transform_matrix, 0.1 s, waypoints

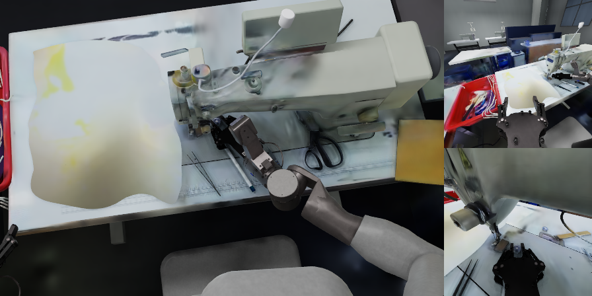R 482 -5 15, 81 47 -34, 50 -87 -1, 19. L 260 440 240, 89 -36 -27, -37 -93 -1, 70. Camera 110 39 1057, 28 -4 -96, -15 -99 0
right matrix: 0.296 0.501 0.813 0.482 0.166 -0.865 0.473 -0.005 0.941 -0.005 -0.340 0.015; gripper: 0.019
left matrix: 0.245 -0.375 0.894 0.260 -0.108 -0.927 -0.359 0.440 0.963 -0.009 -0.268 0.240; gripper: 0.070

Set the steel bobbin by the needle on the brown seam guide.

right matrix: 0.299 0.491 0.818 0.481 0.169 -0.871 0.461 -0.001 0.939 0.001 -0.343 0.024; gripper: 0.009
